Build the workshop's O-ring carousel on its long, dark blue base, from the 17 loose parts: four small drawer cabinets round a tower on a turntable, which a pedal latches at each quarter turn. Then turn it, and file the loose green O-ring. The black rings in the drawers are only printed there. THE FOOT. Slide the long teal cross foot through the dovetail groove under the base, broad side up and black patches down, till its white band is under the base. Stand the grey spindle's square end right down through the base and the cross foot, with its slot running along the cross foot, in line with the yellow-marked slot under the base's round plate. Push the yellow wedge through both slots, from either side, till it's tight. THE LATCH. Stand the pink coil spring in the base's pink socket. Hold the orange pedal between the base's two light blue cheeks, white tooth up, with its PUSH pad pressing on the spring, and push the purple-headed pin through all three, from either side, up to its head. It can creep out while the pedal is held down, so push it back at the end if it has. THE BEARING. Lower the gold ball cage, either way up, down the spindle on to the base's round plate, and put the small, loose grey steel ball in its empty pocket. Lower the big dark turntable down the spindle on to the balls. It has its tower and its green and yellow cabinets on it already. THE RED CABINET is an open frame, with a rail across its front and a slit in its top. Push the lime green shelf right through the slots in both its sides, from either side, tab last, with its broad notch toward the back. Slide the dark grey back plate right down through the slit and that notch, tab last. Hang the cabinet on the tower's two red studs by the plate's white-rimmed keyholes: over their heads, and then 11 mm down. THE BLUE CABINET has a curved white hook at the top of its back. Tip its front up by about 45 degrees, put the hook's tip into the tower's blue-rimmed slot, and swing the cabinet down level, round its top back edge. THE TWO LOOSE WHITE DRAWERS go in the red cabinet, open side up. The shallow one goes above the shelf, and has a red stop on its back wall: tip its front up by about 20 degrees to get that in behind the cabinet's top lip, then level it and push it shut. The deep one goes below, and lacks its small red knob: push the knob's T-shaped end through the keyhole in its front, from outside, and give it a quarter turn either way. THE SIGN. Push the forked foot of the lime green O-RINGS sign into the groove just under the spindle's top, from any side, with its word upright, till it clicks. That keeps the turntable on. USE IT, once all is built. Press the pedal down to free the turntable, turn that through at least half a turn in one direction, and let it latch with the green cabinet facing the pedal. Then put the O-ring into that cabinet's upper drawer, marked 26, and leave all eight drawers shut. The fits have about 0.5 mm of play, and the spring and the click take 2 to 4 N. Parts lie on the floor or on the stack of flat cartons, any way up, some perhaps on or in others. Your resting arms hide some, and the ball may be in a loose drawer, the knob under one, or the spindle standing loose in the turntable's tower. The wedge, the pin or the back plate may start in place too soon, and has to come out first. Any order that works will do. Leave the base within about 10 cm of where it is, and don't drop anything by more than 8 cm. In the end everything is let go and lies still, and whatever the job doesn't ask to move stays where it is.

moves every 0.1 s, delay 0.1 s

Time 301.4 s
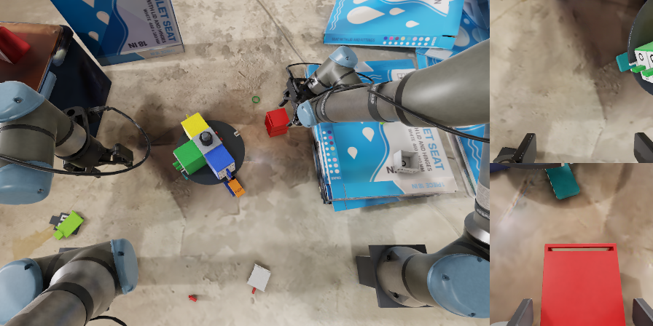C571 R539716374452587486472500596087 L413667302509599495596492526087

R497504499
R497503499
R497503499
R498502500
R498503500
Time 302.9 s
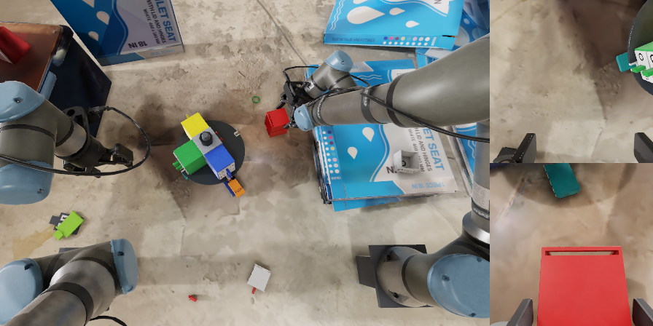C571 R537719373452587486472500596087 L413667302509599495596492526087

hold
hold
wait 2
R500499500500500500460
R500499500500500500460
R500499500500500500460
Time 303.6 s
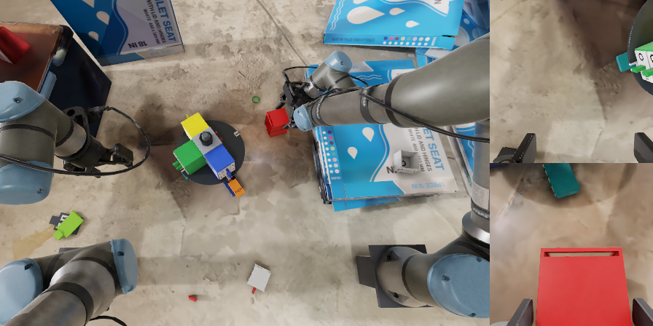C571 R537720373452587486472500596080 L413667302509599495596492526087

R500499500500500500460
R500498500500500500460
R500498500500500500460
hold
hold
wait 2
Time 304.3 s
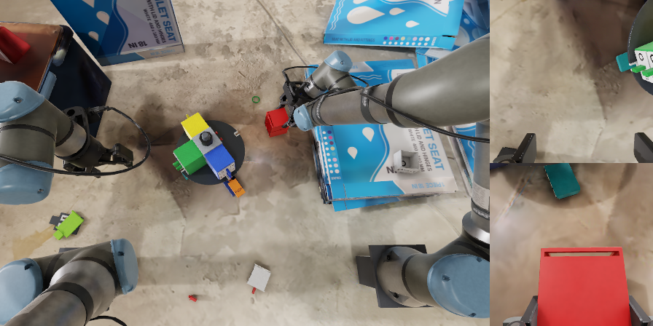C571 R537719373452587486472500596073 L413667302509599495596492526087

hold
hold
hold
L485486492502504497467
L470473484503508494467
L459462478505510492468
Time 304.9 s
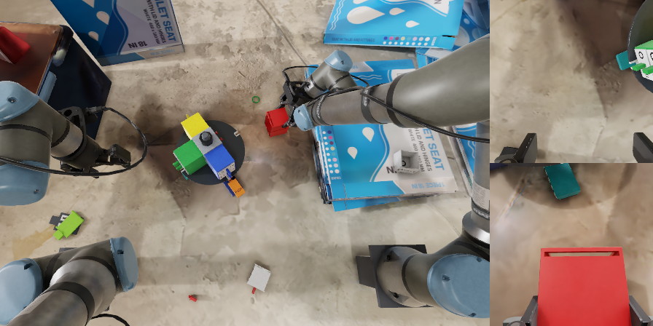C571 R537719373452587486472500596073 L408663299513599496597489521070

L460463478504510492484
L460462478505509492500
L460463478505509492500
L460463478505509492500
L460463478505510492500
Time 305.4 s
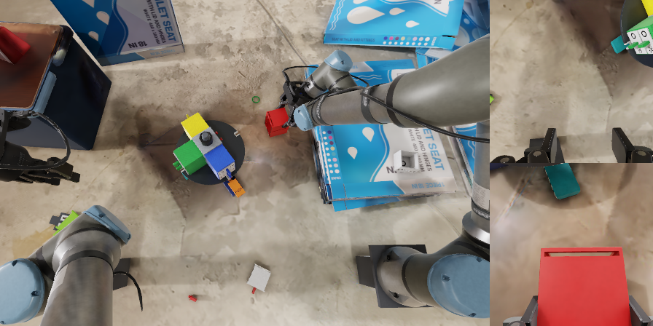C571 R537719373452587486472500596073 L392647289524597500597476507054

L460462477504510492500
L460462477505510492500
L460463477504510492500
L460463477505510492500
L459463477504510492500
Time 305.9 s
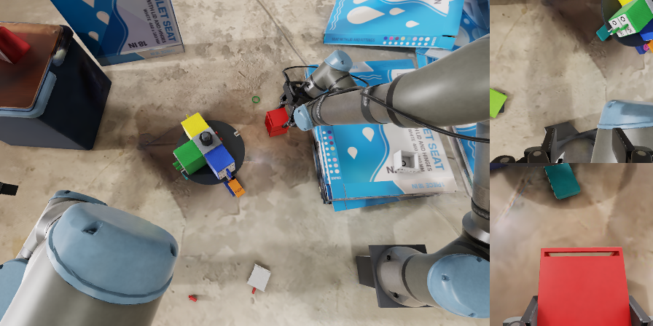C571 R537719373452587486472500596073 L372628278538593502592463487054

L459463477505510492500
L474477485503506495500
L490491493501502498500
hold
hold
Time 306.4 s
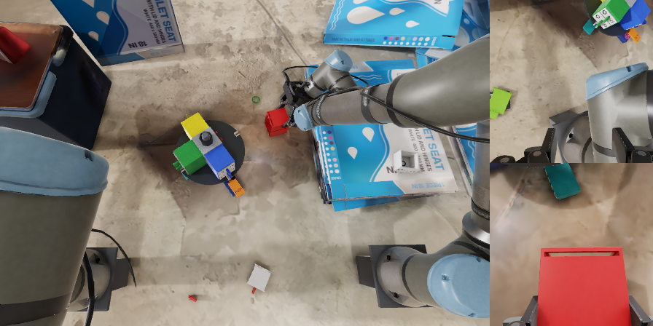C571 R537719373452587486472500596073 L362619272544590503588457478054

hold
hold
L496503501
L485511501502501499500
L469523501505503498500
L455537499509504497500
